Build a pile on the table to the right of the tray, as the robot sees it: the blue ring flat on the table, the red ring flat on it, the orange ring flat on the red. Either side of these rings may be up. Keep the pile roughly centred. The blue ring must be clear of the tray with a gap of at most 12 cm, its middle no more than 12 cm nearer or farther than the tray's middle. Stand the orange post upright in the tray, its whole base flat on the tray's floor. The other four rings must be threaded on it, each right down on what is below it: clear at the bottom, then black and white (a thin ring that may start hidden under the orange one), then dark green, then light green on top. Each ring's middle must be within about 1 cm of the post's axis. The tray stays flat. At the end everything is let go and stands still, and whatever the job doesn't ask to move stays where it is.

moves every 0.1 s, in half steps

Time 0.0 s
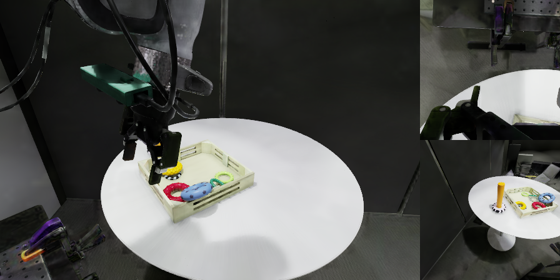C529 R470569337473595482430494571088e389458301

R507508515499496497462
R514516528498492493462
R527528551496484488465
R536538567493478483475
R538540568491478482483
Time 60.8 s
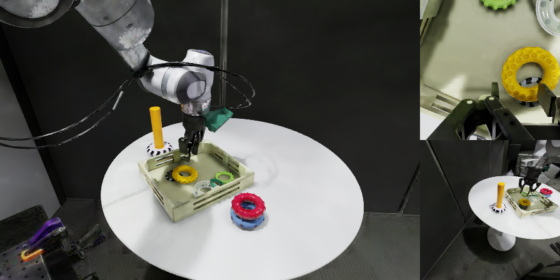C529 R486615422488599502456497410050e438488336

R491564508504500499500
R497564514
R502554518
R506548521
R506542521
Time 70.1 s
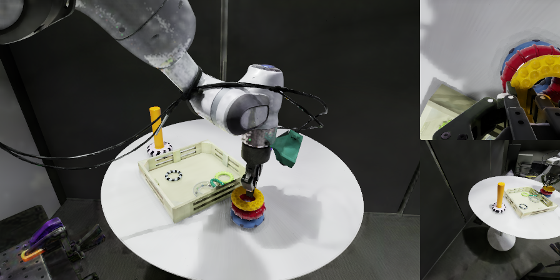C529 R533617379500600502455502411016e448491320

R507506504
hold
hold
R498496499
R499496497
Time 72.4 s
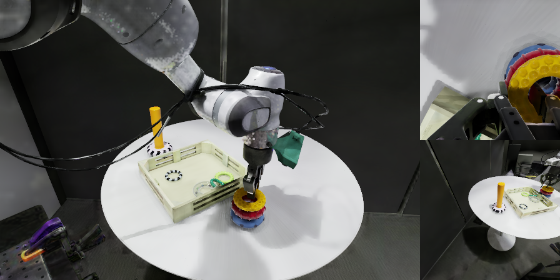C529 R534617380501600503456503410038e449492320

R496498499499500502513
R496500499499500502505
R496500499
hold
hold
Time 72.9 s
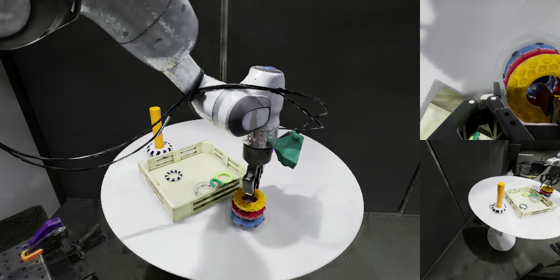C529 R534617380500600502456502410047e449491320

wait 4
R495484502
R490468503
R484456505496498488500
R477450507493498478500
R454462516488496468500
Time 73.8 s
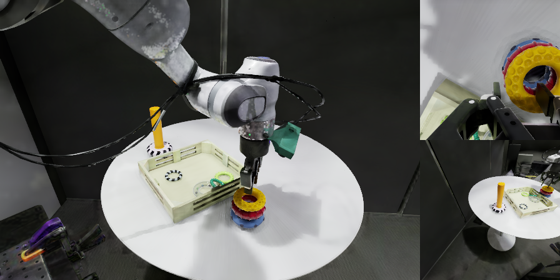C529 R532611381504600500458502409047e445487321

R439476524486498459500
R422492530488498462500
R412500535491498465500
R423500528495500473500
R426502530496500475540
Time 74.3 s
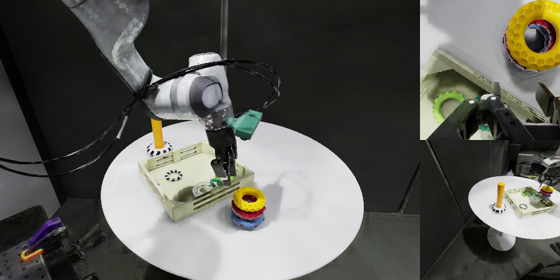C529 R517611387523597491461500408048e433479328

R428502530498500476540
R431504535500500477538
R425506540499498478529
R421508545499498478520
R421508545499498478512
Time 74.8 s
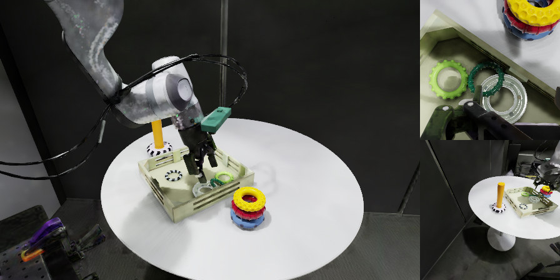C529 R502612393535593486463500407086e425475334

R421512547500498477500
R424514544498498476500
R432514538497500478500
R448520529494500475500
R466526524492500474500
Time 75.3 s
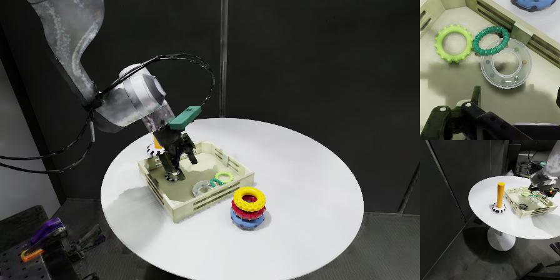C529 R488615400547587483465501406088e418475340

R483526518495498477500
R502532513496498482500
R516534508497500484500
R523534506498500487500
R526534509500500487500
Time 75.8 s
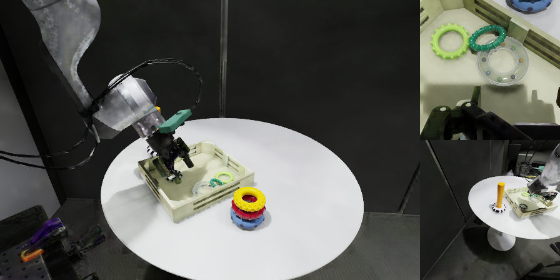C529 R486618399555581480466500406088e416477344

R525530515499500489500
R523530519501500490500
R523530520501498492500
R523530520501498492500
R518526521503498492500
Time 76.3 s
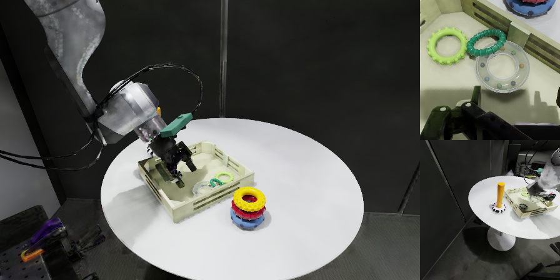C529 R489620398557579478466499406088e417478346

R516522522502500494500
R511518523
R511516523
R509516522
R507518522
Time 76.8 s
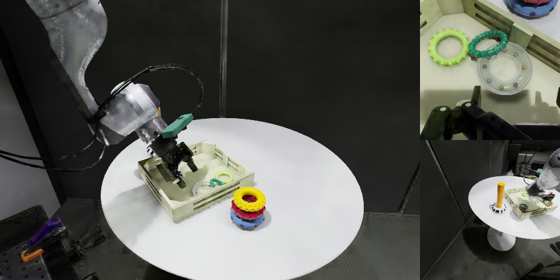C529 R490621398558578478466500406088e418479347

R507516517
R506514513
R506508506
R504502501
hold
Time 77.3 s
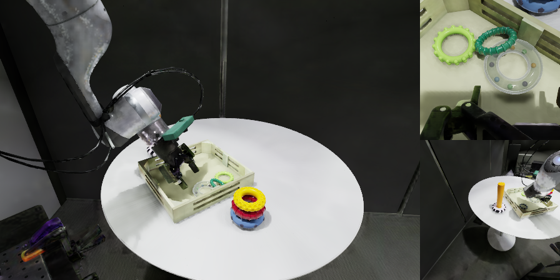C529 R491623400559578479466501406088e419482349

R499494497
R498494499
R496494499
R496496499
R496496499
R496496499
R496496499
R496496499
R497496497
R497496497
R497498497
R497498497
R495500496
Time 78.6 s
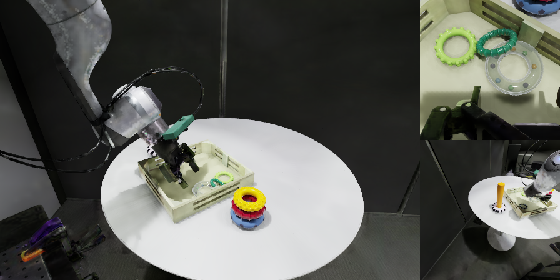C529 R491623401560578479466501406088e419482349

R497500497
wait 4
R505512498
R512524496
R521538494
R530550493
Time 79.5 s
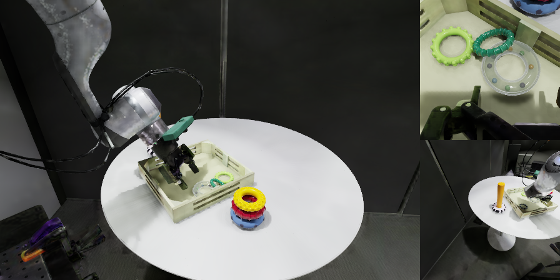C529 R491624399560577478466500406088e419482349

R529548495
R536548500
R540544505
R537538509506498502500
R537534509506498502500
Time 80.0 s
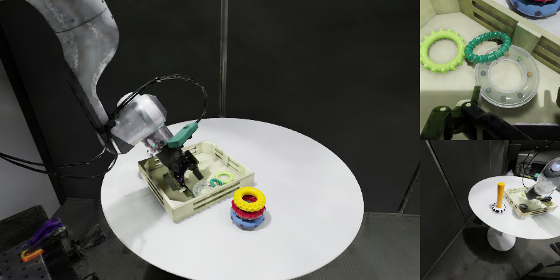C529 R494627396560577477466499406088e421484350

R535530510506498502500
R535528510
R535528510
R533528509
R533528507
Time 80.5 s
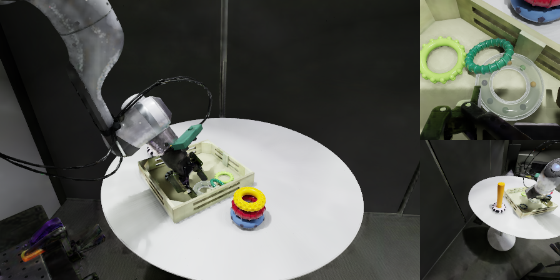C529 R498628395560577478466500406088e423485350

R529528508
R525528507
R521528507
R519528506
R519526506
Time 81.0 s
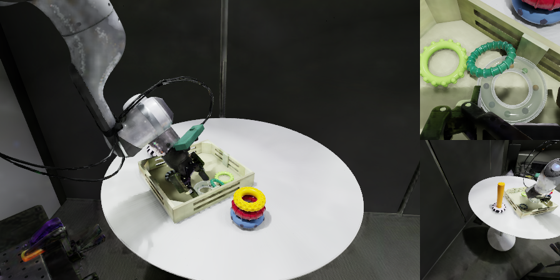C529 R499629396560577478466500406088e424486350

R519526506
R517524506
R511520504
R504514501
R501504504
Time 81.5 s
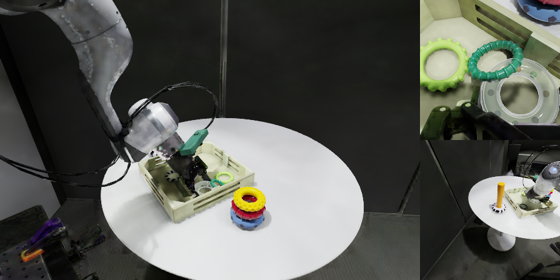C529 R502632396559578479466501406088e426489351

R497494508
R496494505
R496496505
R497496501
R501498498
R501498498501500498460
R501498498501500498460
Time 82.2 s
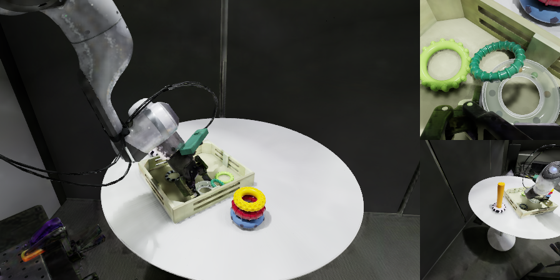C529 R502632396560578480467501406085e426489351

R499498497500502500460
R498500495500502500460
R498500495500502500460
R498500495500502500460
R498500495
R498500495
R498500495
R498500495
R495500496
R492500497
R481498500
R469498504
R452490511
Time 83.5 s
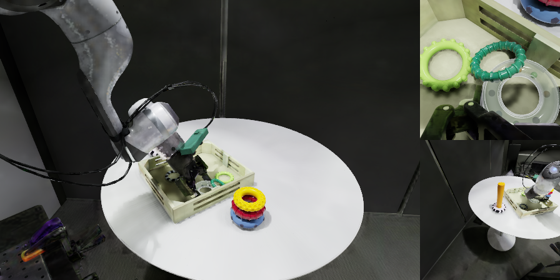C529 R502632396560578480467501406084e425488351

R433482517
R428454530
R433426536
R442396552
R449372563
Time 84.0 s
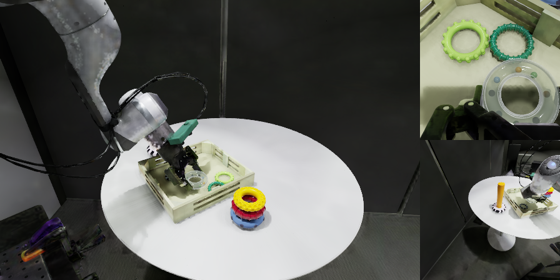C529 R493626406559579482466503406084e421485352

R448362571494502498490
R448360577492500497490
R449364582492500499490
R449370582492500499490
R448376584492500499490
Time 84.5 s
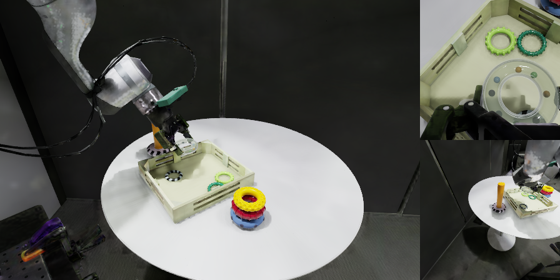C529 R485606422560578482466505406084e413479349

R446380583491500501490
R441384586491500501490
R437388586491500501490
R427394589490500503490
R418402590490500503490
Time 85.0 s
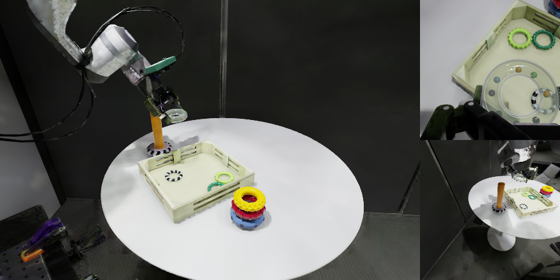C529 R475586440561577482466505406084e407477350

R417424582492500504490
R420448574492500506490
R425468563490500505490
R433486555490500505490
R439498549490500505490
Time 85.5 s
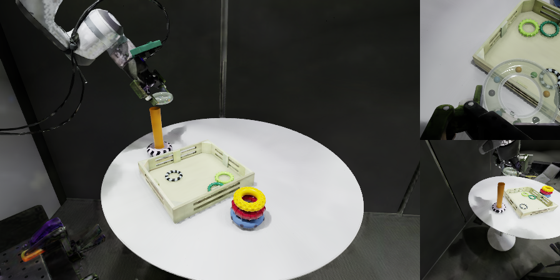C529 R461575455562577483467506406084e403481356

R446504541492502506490
R460502524492502506490
R472510514492502506490
R479514506492504504490
R480516502492504504490
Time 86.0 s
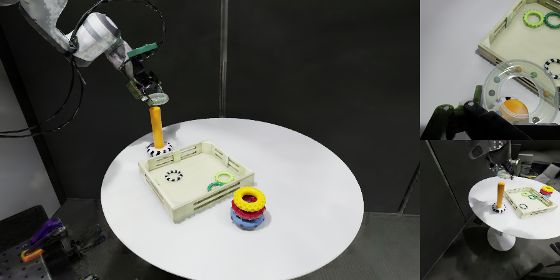C529 R457578460561577482468504406084e402485360

R479514499492504504490
R479512499494504504490
R480504497495504502490
R482504498495504502490
R481504500
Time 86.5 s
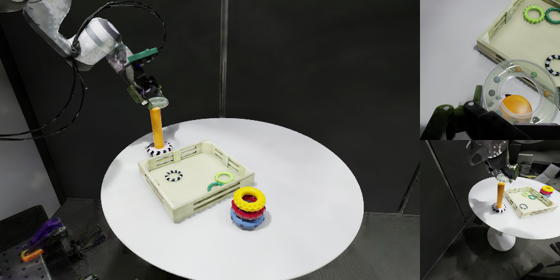C529 R456582461561577482467503406084e402487362

R481504500
R482502498
R484496499
R484492499
R484490499
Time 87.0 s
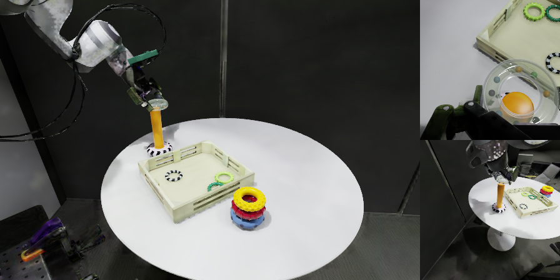C529 R456584461560577481467503406084e403488363

R484490497
R484490497
R487492495
R489494496
R494498498
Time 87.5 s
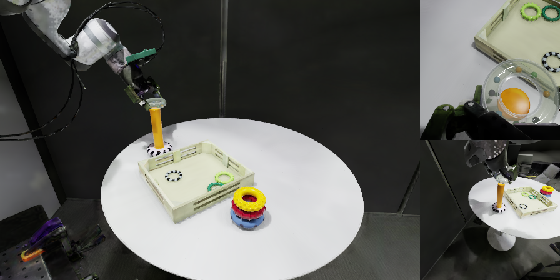C529 R454583461560577480466502406084e402488363

hold
hold
hold
hold
hold
